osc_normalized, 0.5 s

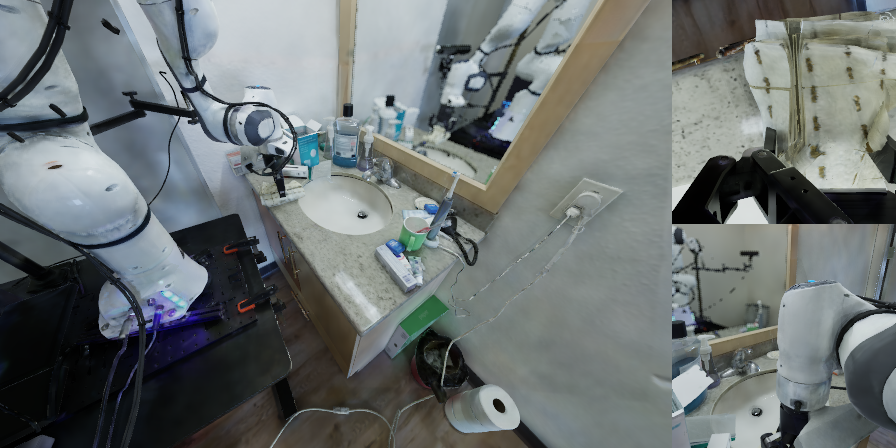R 372 246 34, 1 0 -100, 19 98 0, 69. Camera 209 -443 518, 37 61 -70, 86 -50 1

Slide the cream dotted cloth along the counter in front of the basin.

[0.028, -0.553, 0.003, 0.000, 0.000, 0.000, -0.57]
